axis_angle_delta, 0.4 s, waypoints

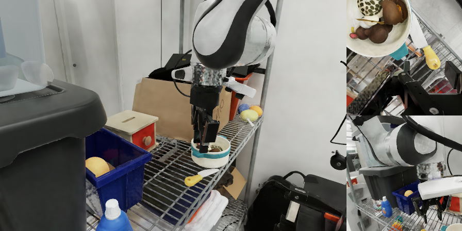R 598 -123 103, 2 3 -100, -74 67 1, 53. Camera 351 325 377, 57 -74 -35, -79 -61 2

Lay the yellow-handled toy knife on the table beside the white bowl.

position: -0.2 3.8 -1.0; rotation: -0.06 0.02 1.00 26.9; gripper: 5.4
